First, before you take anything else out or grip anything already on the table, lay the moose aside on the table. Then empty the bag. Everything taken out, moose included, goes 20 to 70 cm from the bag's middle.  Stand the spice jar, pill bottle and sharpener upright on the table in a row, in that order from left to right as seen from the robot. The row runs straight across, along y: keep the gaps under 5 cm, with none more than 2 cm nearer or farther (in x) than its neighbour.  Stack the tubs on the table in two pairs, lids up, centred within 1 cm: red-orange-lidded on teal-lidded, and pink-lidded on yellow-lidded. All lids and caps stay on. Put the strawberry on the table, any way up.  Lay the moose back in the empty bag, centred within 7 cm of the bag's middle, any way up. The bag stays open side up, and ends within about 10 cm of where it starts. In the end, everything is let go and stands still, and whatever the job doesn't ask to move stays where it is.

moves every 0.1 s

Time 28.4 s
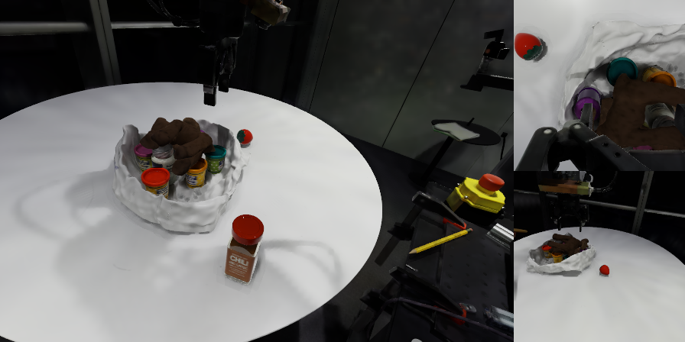C536 R487550371499600501481500402076e585431324

R468515503500493499500
R474511502500494498500
R478510502500494498500
R482509502500495498500
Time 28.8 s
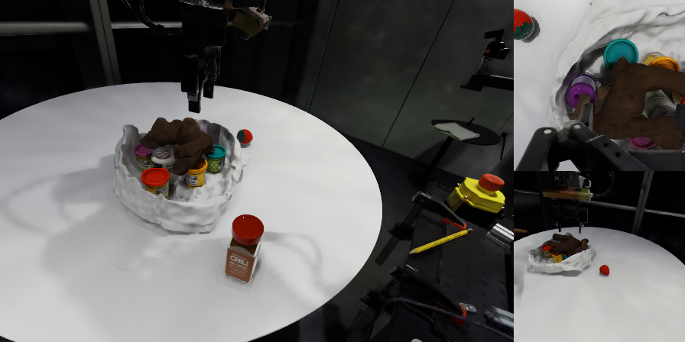C536 R480554371498600501485500401076e580436326

R484508502500495498500
R487507502500495498500
R488506502500496498500
R491503502500496498500
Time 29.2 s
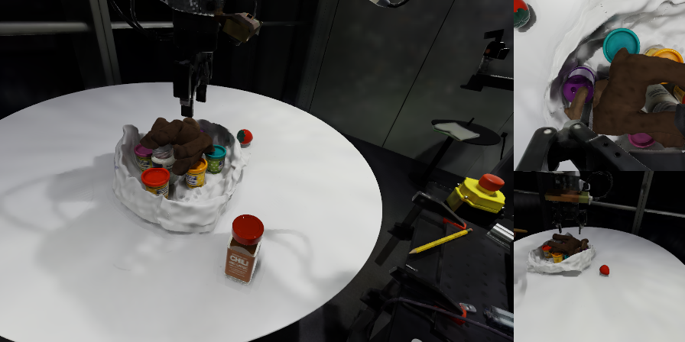C536 R477556371498600500487500401076e577440327

R495503501500496498500
R499504500499496498500
R501506499499496498500
R501504499500497498500
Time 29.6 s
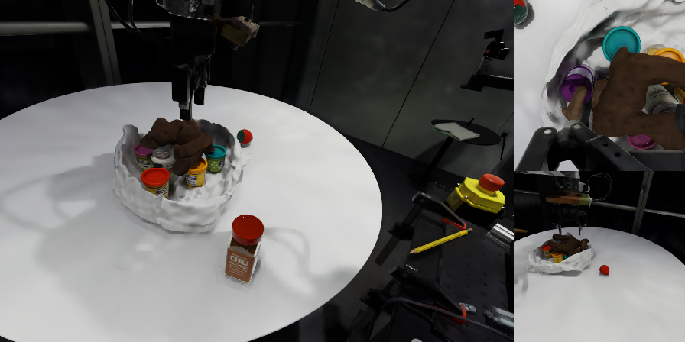C536 R476558370499600500489500401076e576441327

R500502500500497498500
hold
hold
R499498501
R499498501
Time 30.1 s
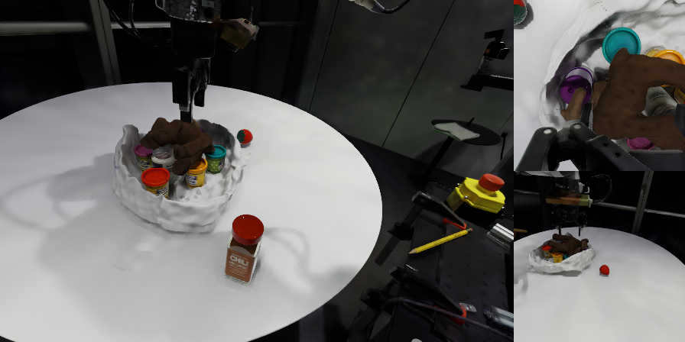C536 R476559370499600500490500401076e576441327

hold
hold
hold
hold
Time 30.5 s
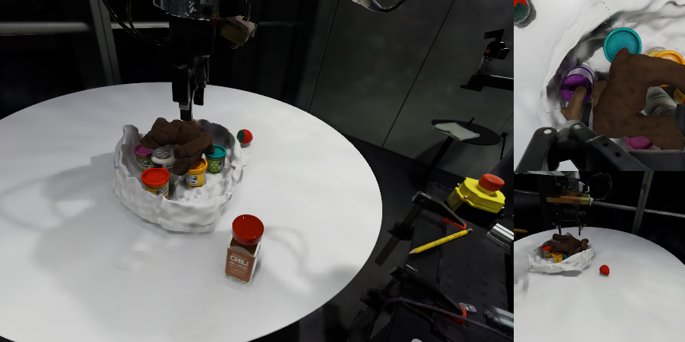C536 R476558370500600500491500400076e576441327

hold
hold
hold
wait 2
R494510500500500500492
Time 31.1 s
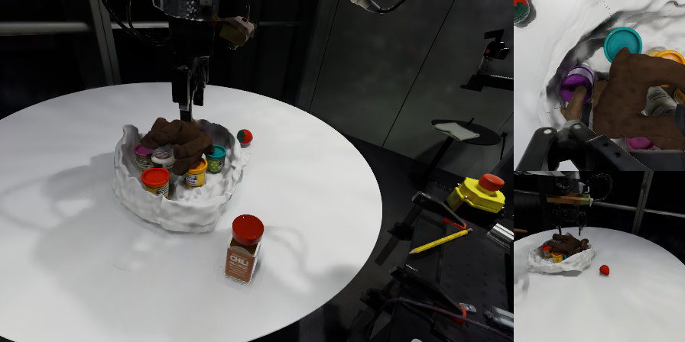C536 R476558370500600500491500400075e575442327

R488521500500500500492
R488530500500500500494
R489535500
R492534501
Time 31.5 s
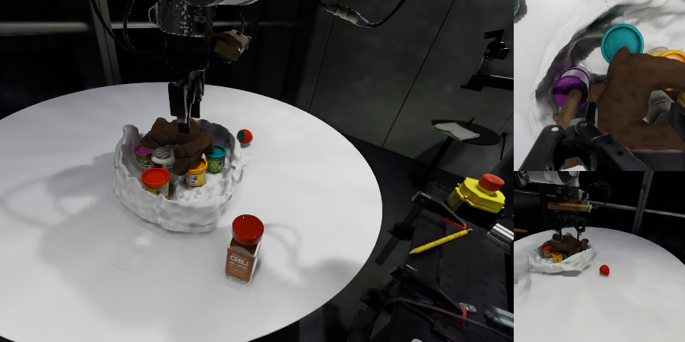C536 R475566369502600499492499400068e572446328

R494530502
R495525503
R496520503501501503500
R496516502501501503500
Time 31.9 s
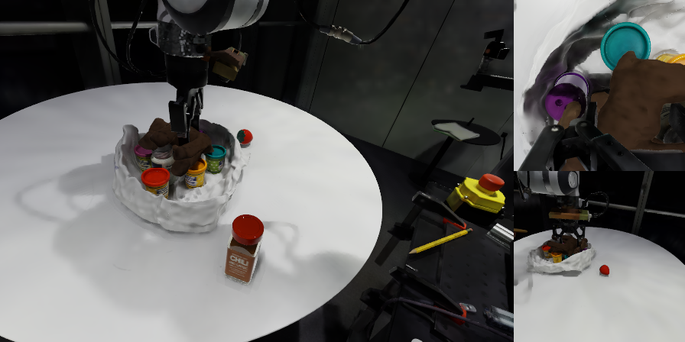C536 R475573369503600499493499400068e570450329

R497514502501501503500
R498511502501501502500
R499508502501501502500
R499506502501501502500
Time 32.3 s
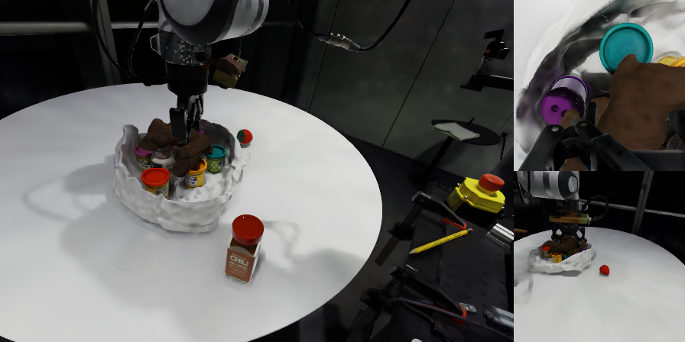C536 R475575369503600499493499400068e569451330

R499505502502501503500
R498505502502501503460
R499504502501501503460
R500504502501502502460
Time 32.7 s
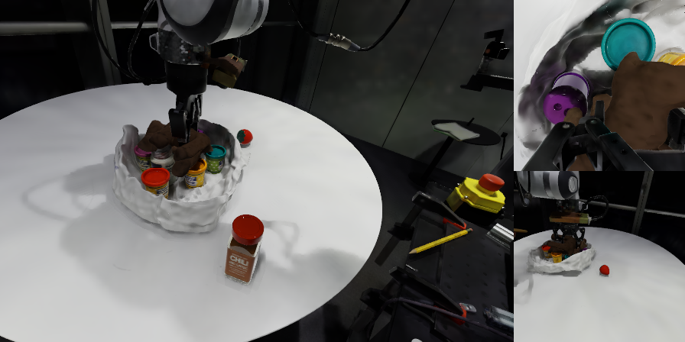C536 R474575370501600499493499400052e569451330

R502506501501502501460
R503506499501501501460
R503506499501501501460
R503506499501501501460
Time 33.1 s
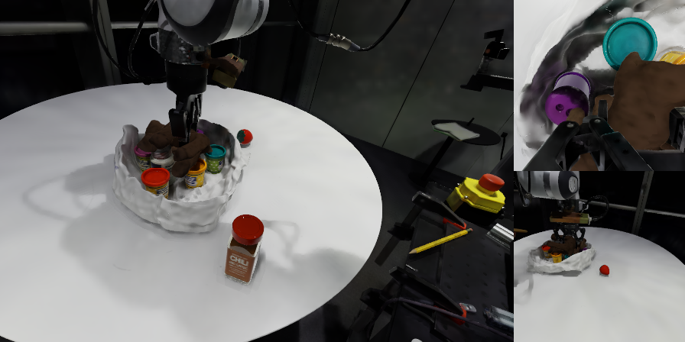C536 R474575370501600499493500400049e569451330

R503506499
R503506499
R503506499
R503506499
R508495497
R512484495
R516463494
R518442493
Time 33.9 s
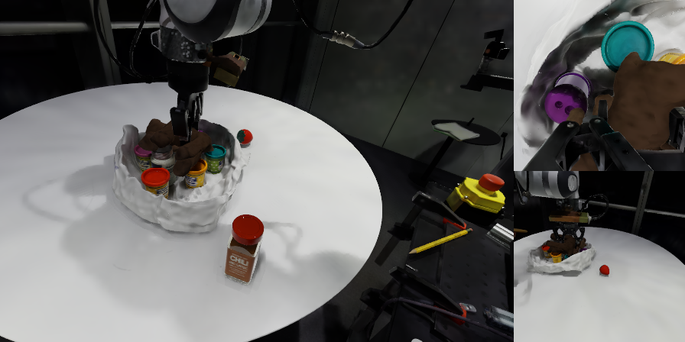C536 R474573369501600500493500400049e571449329

R521424497
R526414500
R525433500
R535444508
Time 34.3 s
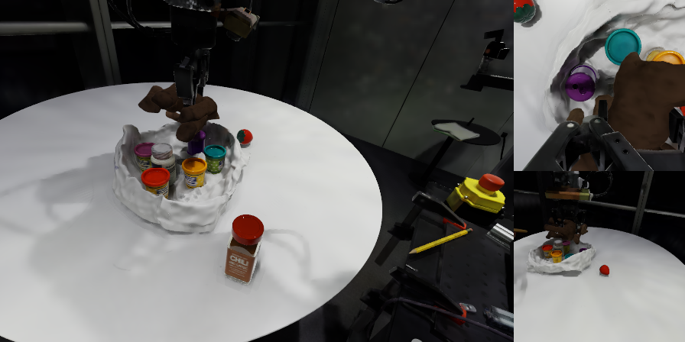C536 R477553371500600502492502400049e578438326

R544455516
R550467522
R553473525
R550479523
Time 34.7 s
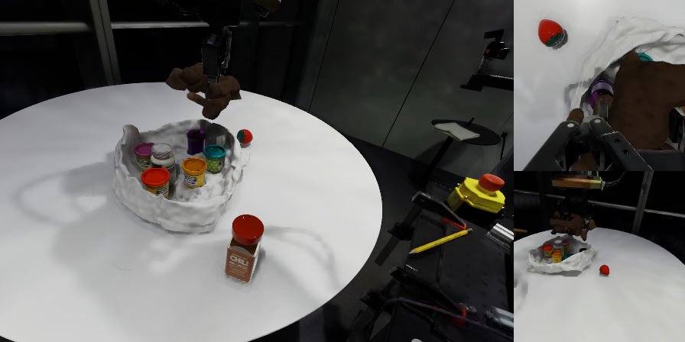C536 R488545379501600502492503400049e585432326

R549484519497500500490
R548488517
R547490517
R547493518
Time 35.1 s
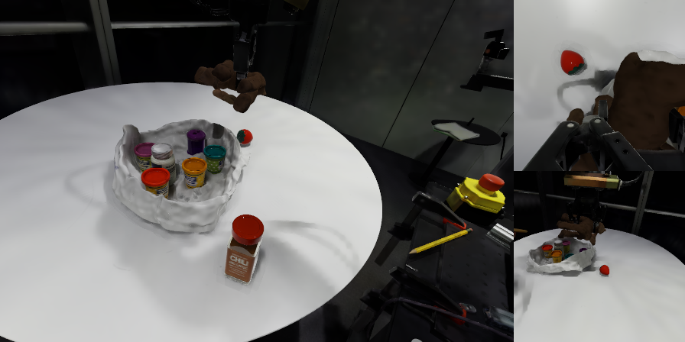C536 R501544387503600501492501400049e591428327

R547495519
R546497519499500503490
R545499519499500503490
R544501518499500504490
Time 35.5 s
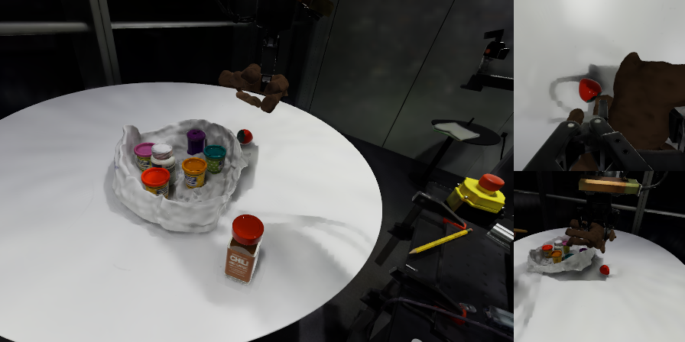C536 R515546394504600500492501400049e596426328

R544502518499500504490
R532499511499500504490
R531500511500500504490
R532501512500500504490
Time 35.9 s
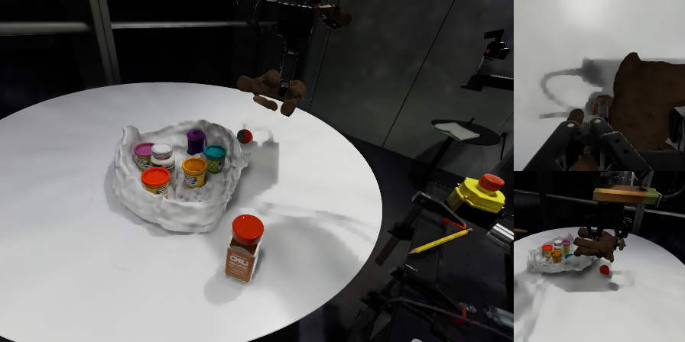C536 R525549400503600500492500400049e599425329

R536503515500500504490
R529500511500500503490
R531501513500500503490
R532502514500500504490
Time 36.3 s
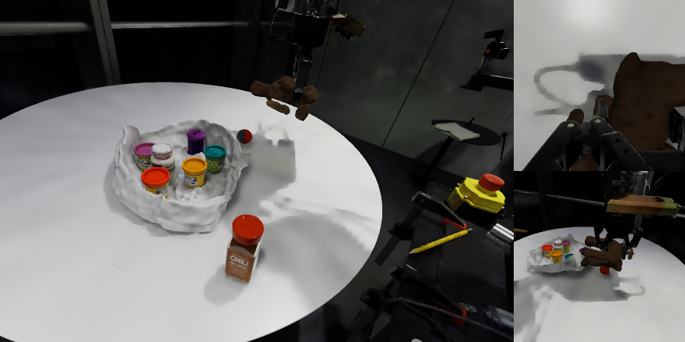C536 R535553405504600500492500400049e601425330

R536504517500500504490
R529501513500501504490
R530504514500501504490
R529507514500500504490
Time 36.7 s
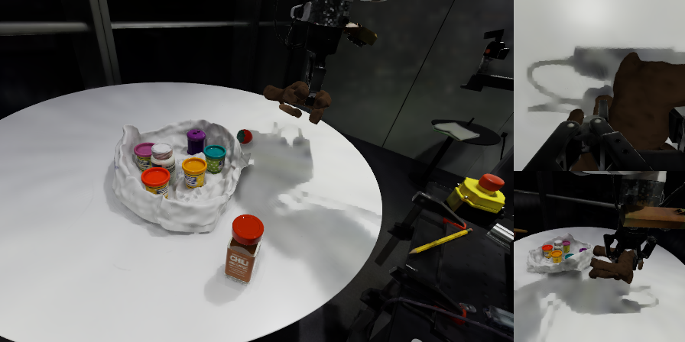C536 R545556410503600500491500400049e603425332

R530511515500500503490
R528516516500500503490
R523520516500500503490
R517520514501500503490
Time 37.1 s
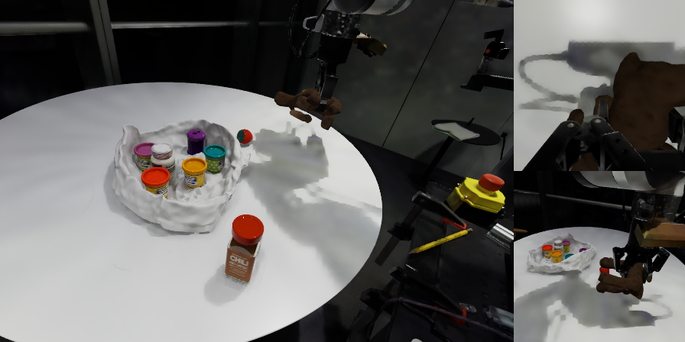C536 R554561414503600499492500400049e604426335

R510514510501500503490
R505513507501501503490
R502510505500501503490
R502509505500501504490
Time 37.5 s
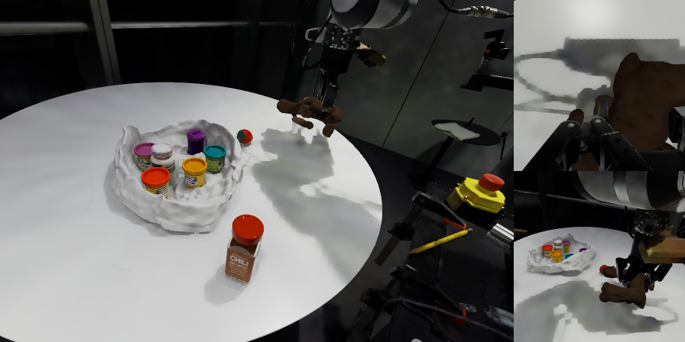C536 R556567416503600499492500400049e603428338

R502508505500500503490
R501506505501500503490
R501504503501500503490
R501503501501501503490
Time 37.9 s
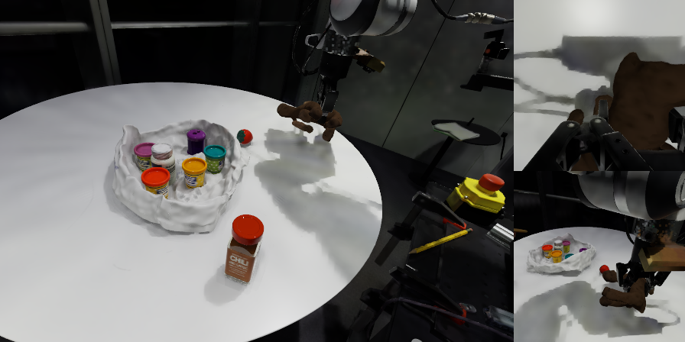C536 R557570416503600499492499400049e602429339

R503502499501501503490
R503502498501501503490
R503500498501501503490
R502498500501501503490
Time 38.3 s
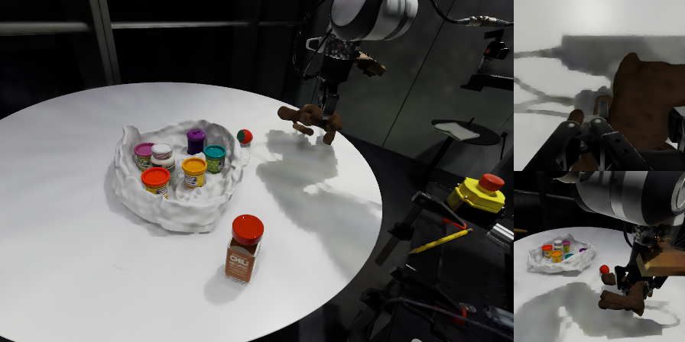C536 R558572415503600499492500400049e602429340

R501497501501501503490
R500496502501501503490
R500495502501501503490
R500495502500501503490
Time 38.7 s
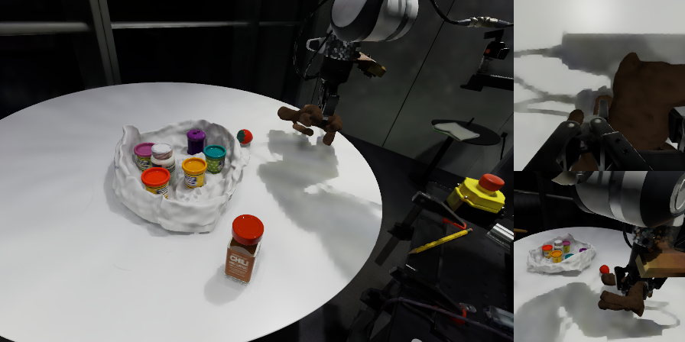C536 R558572415502600500492500400049e602429340

R500495501
R501496500
R500496500
R499496498
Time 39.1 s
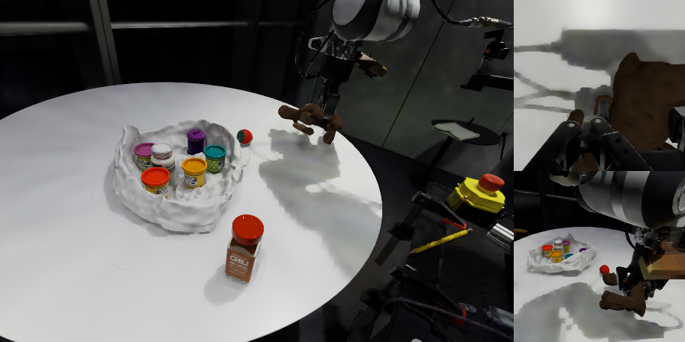C536 R558571416501600500491500400048e603429340

R499497498
R499498497
R499499498
hold
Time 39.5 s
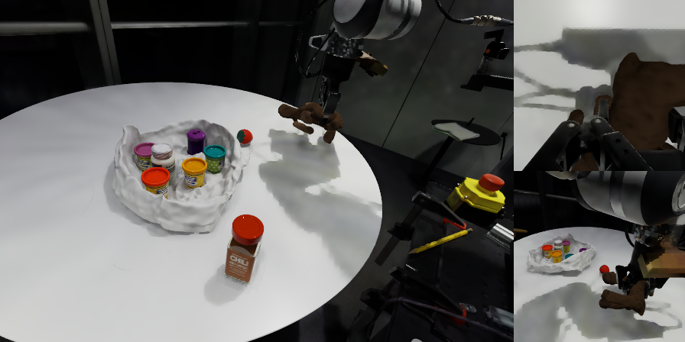C536 R558570415500600500491500400048e603429339

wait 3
R499507503
R497514506
R497519505
R497523505
R497522505
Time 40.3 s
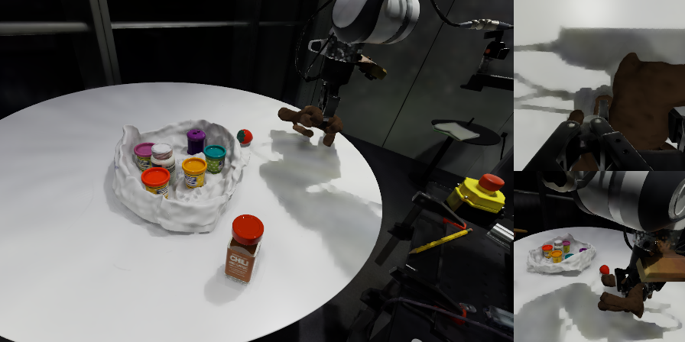C536 R558573415501600499491499400048e603430340

R497518505
R497513506501499500536
R497509506501499500536
R496507506501500500536
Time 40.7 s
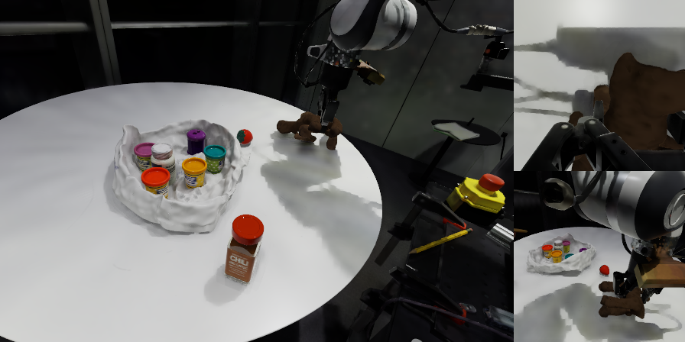C536 R558576414501600499491499400061e602431341

R497506506501500500527
R497506506501500500518
R497506506501500500508
R497506505
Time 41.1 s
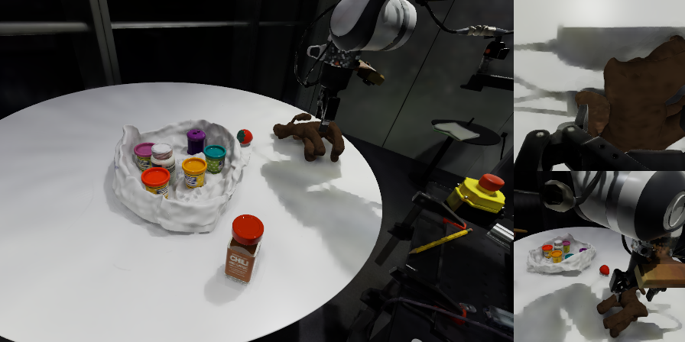C536 R558576415500600500491500400084e602431342

R497505505
R498504504
R498502503
hold
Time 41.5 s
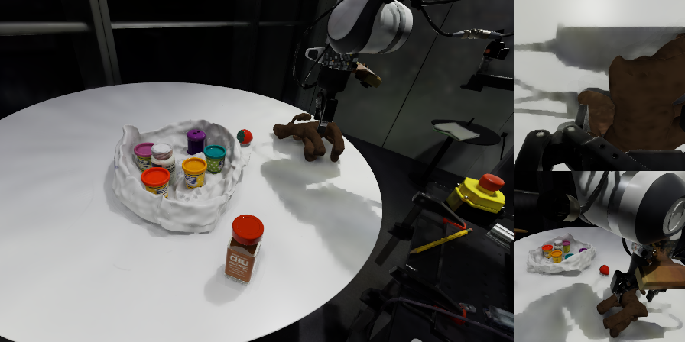C536 R557578416500600500491500400083e601432343

hold
hold
R504486494
R507475489
R509452485
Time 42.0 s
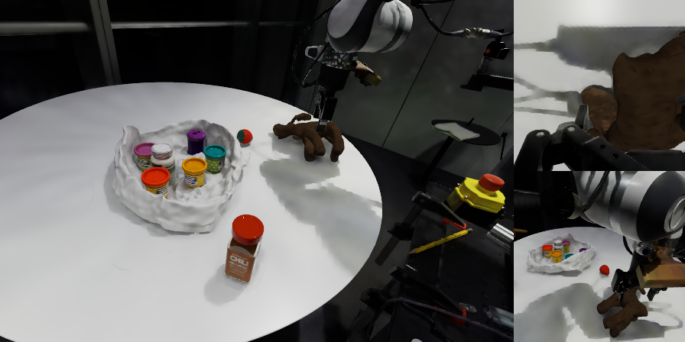C536 R557576417500600501491501400083e602431342

R511432481
R499422477499501499481
R486420474499503499481
R474440472499504498485
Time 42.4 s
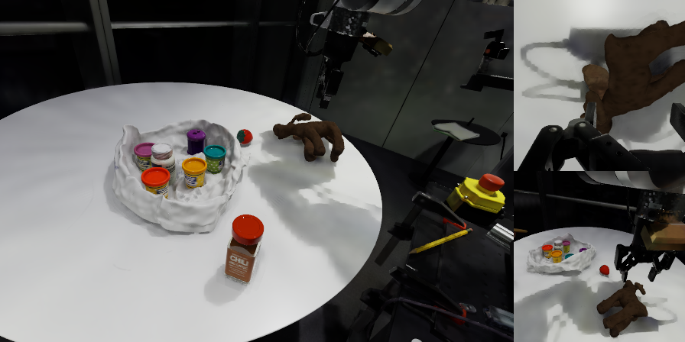C536 R553556415498600501491501400067e606424333

R467462472499505497495
R463480475498506497500
R471491482498505496500
R471496485498505496500
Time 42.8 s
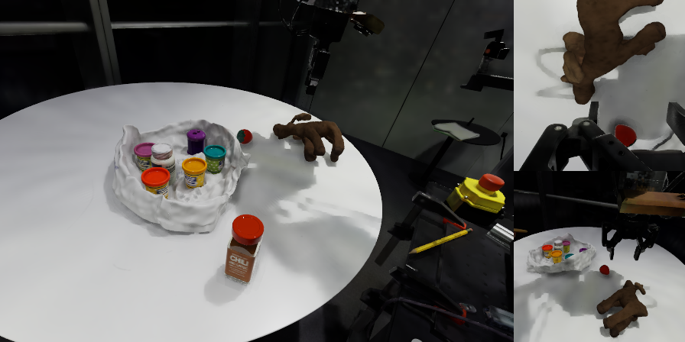C536 R541549408497600501488500401064e606422328

R468499488499505496500
R463501488499506496500
R468502490499505496500
R467504489499505496500
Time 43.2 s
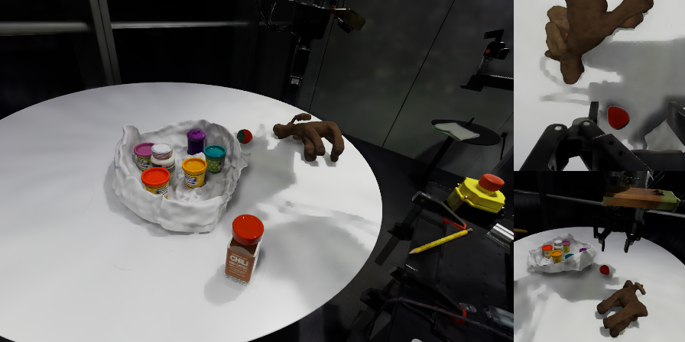C536 R529548404497600501484500401064e602424329

R466506490499505496500
R462507489499505496500
R468506491499504496500
R467508490499504496500
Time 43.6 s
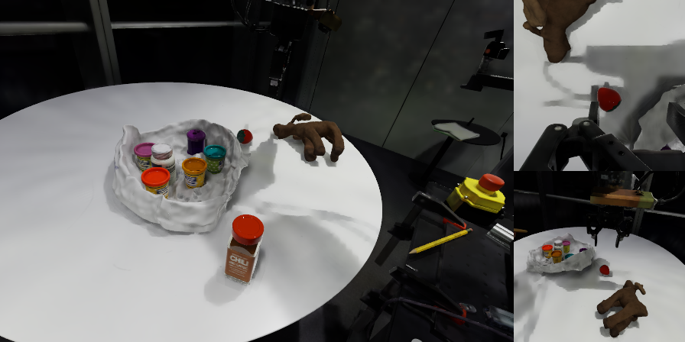C536 R518550401497600500482500402064e596427330

R466510490500505496500
R462511489500505496500
R469510491500504496500
R467511490500504496500
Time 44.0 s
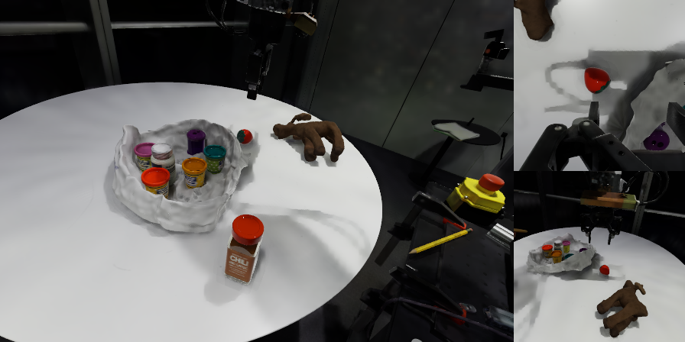C536 R506553397497600500479500402064e590431332

R467513491500504496500
R463514490500505496500
R469512491500504496500
R468514491500504496500
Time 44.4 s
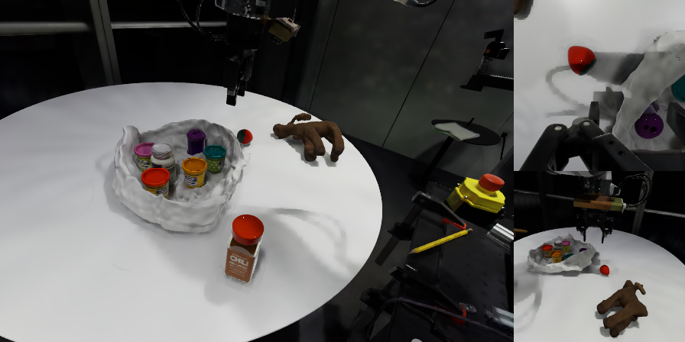C536 R495557393497600500477499403064e584437333

R466515492500505496500
R463516491500505496500
R470513493500504496500
R470515493500504496500
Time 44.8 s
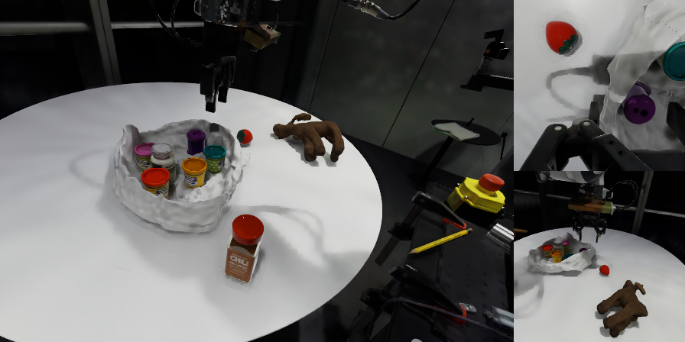C536 R485561390497600499474499403064e578443333

R473516494501504496500
R474516495501504496500
R481513497501504496500
R485513498501504497500
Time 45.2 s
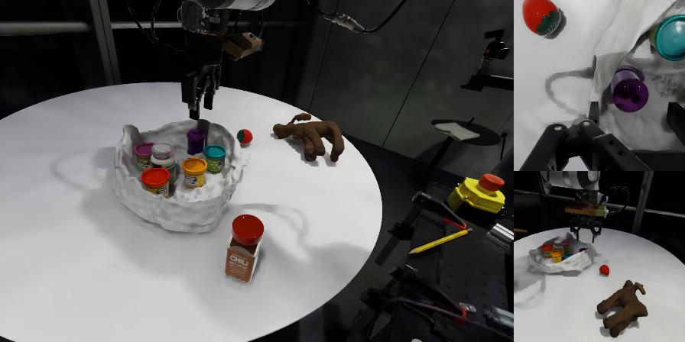C536 R477566387497600499472499404064e573450334

R490512500501504497500
R493511500501503496500
R494510500501503496500
R495508500501503496500
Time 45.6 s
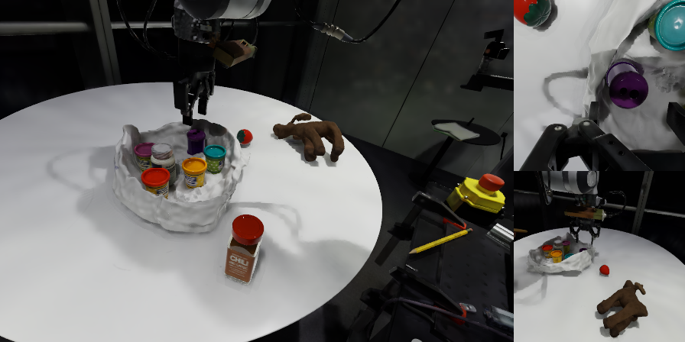C536 R473569387497600499471498404064e570454334

R499507499501503496500
R503507499501502496500
R507507498501502496500
R508506498501502497500
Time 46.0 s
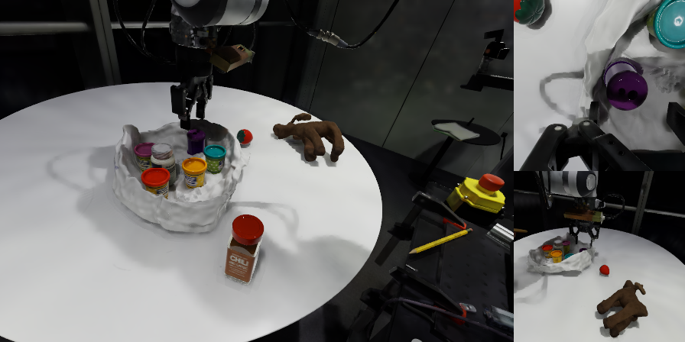C536 R473572386498600499470498404064e569456334

R507503499501502497500
R507501499501502497500
R506500499501502497500
R506500499501502497500
R506500499501502497500
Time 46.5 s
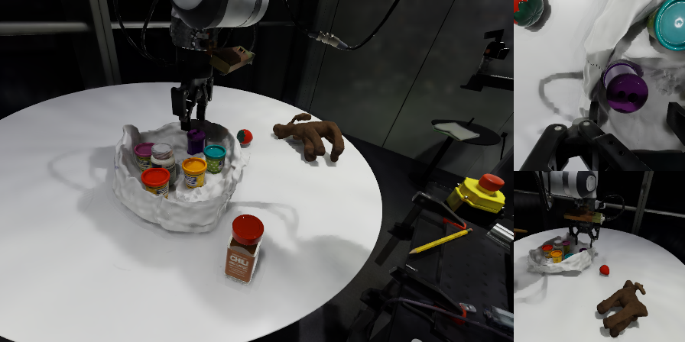C536 R473572386498600499470498405064e569456334

R506500499501502497500
R506500499501502497500
R505499499
R504499499
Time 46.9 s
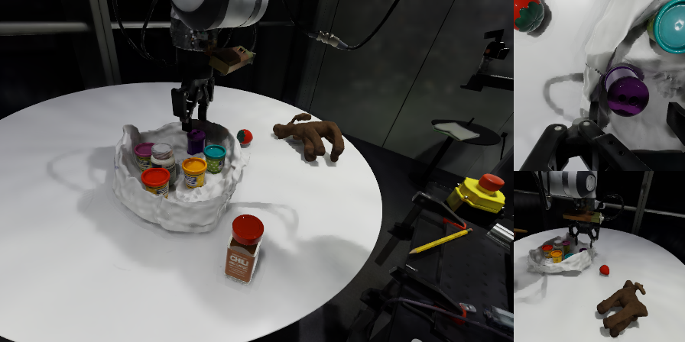C536 R474573386500600499468500405064e569456334

R503499500
R502498500
R501498501
R501498501
R501498501
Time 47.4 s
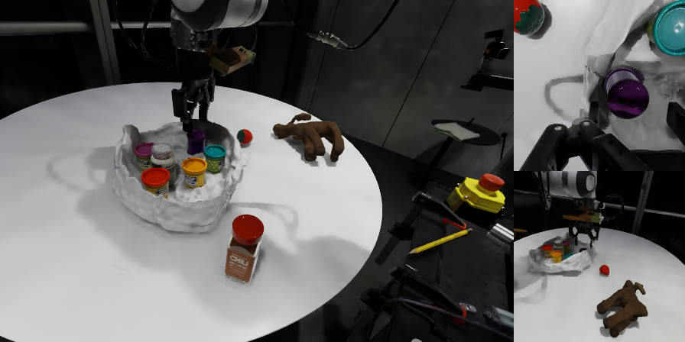C536 R474573386501600500468500405064e569456334

R500498500
R500498500
R500498499
hold
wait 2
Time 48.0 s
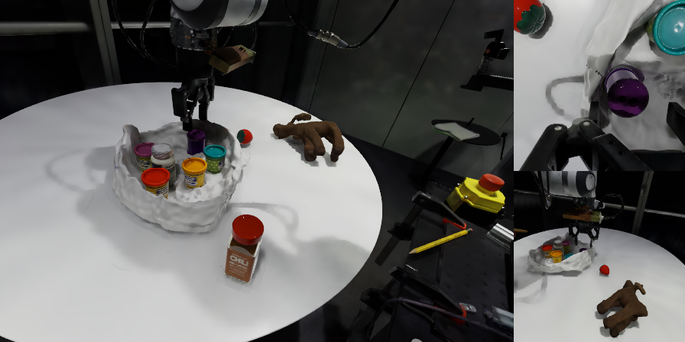C536 R474572386501600500468500405064e569456334

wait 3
R495512502
R490523505
R490531504
R490537504
R492532503
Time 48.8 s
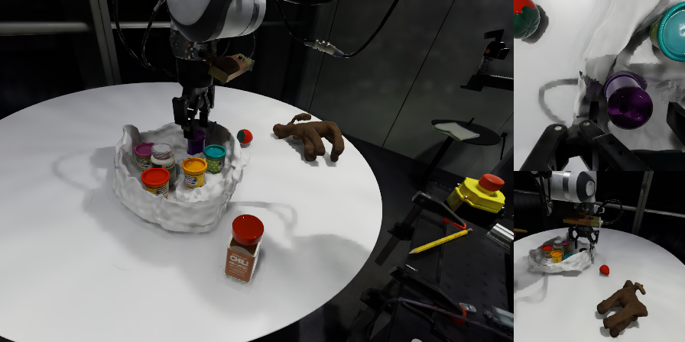C536 R475578385503600499468500405064e567459335

R493524503
R491515505502500503460
R490508506502500504460
R490506506502500504460
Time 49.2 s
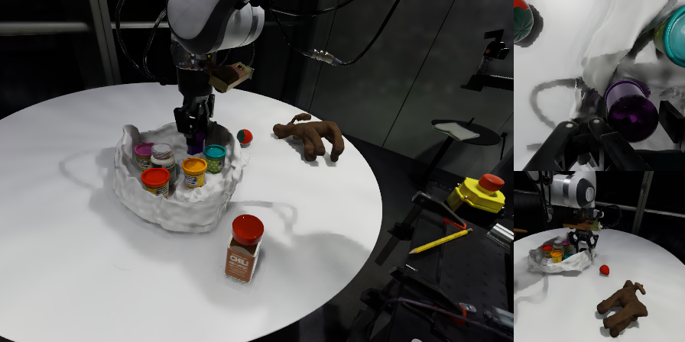C536 R475582385503600499468500405048e567461335

R491506505502500503460
R492506504501500503460
R492506504501500503460
R493506504501500503460
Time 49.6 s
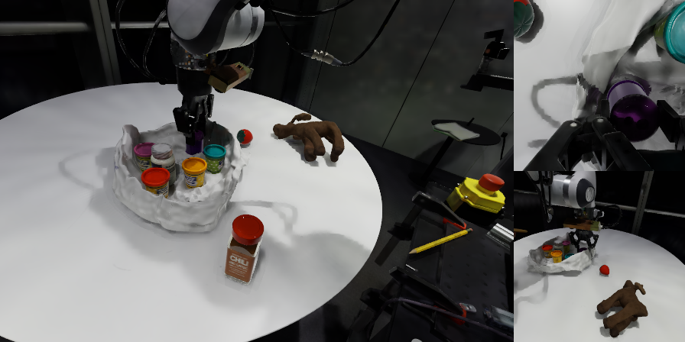C536 R474581386502600499468500405045e567461335

R494506503
R496507502
R498507501
R499507501
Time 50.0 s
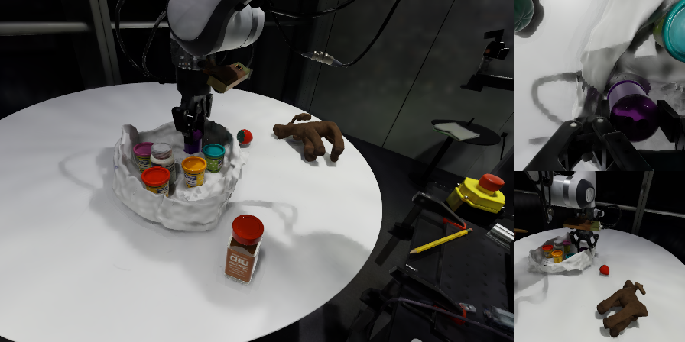C536 R473581386500600500468500405045e567461335

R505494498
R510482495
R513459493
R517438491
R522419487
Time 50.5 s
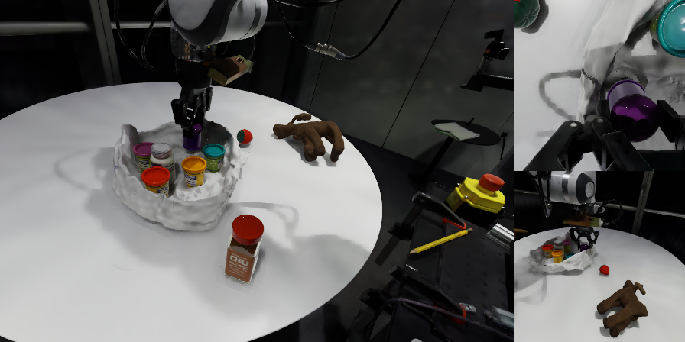C536 R473577387499600501468501405045e568458335

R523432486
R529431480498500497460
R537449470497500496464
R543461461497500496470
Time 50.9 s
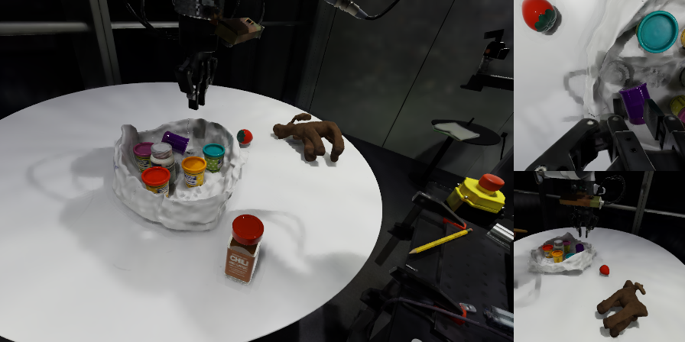C536 R476558385497600502469501405020e574446331

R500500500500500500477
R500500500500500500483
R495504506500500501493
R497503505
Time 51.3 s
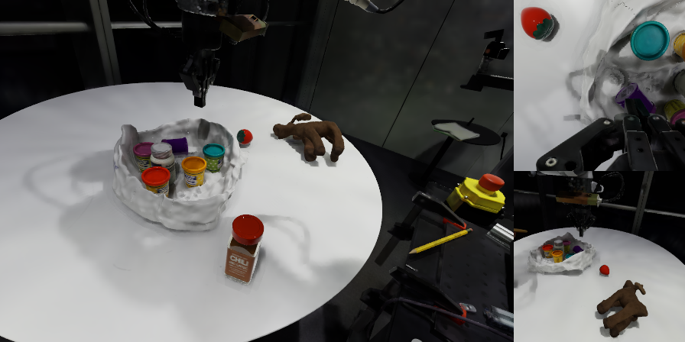C536 R477557383497600502469501405000e575443330

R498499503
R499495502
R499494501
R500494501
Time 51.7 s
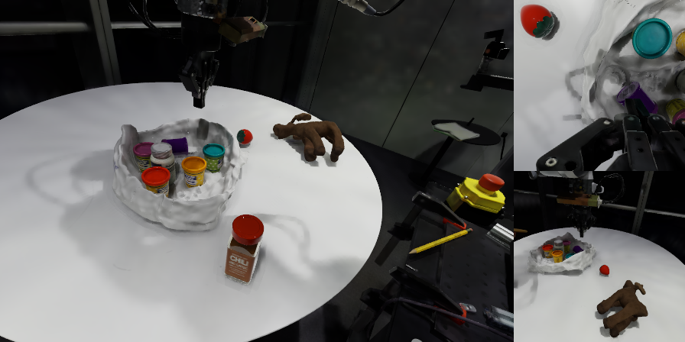C536 R477558384497600503468501405000e575444330

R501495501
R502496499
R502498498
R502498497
